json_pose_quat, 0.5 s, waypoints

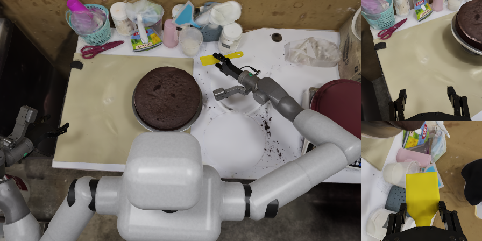R 565 -161 199, 69 65 -32, 16 29 94, 56. L 258 427 253, 73 -34 -59, -39 -92 3, 72. Camera -30 -17 1190, 31 0 -95, 4 -100 1
{"right": {"position": [0.565, -0.161, 0.199], "rotation": [0.256, 0.284, 0.761, 0.524], "gripper": 0.056}, "left": {"position": [0.258, 0.427, 0.253], "rotation": [0.105, 0.875, -0.172, 0.440], "gripper": 0.072}}

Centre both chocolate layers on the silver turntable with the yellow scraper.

{"right": {"position": [0.515, -0.233, 0.120], "rotation": [0.127, 0.555, 0.663, 0.485], "gripper": 0.016}}
